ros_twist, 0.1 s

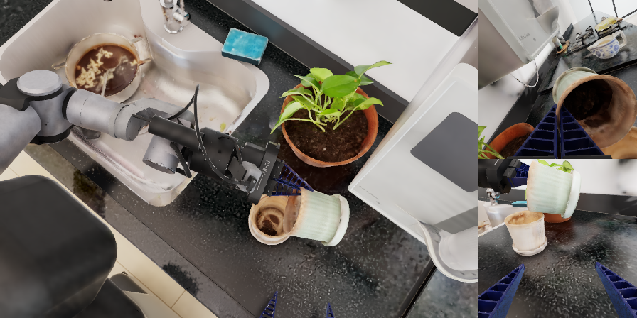R 260 -317 86, 88 43 -19, 44 -90 1, 102. L 420 -199 182, 29 -95 -7, -84 -22 -50, 6. Camera 174 -227 971, 26 21 -94, 62 -78 0

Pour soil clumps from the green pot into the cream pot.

right_twist: {linear: {x: 0.000, y: 0.000, z: 0.000}, angular: {x: 0.00, y: 0.00, z: 0.00}}
right_gripper: {position: 0.103}
left_twist: {linear: {x: 0.003, y: 0.003, z: -0.002}, angular: {x: 0.00, y: 0.00, z: 0.00}}
left_gripper: {position: 0.000}
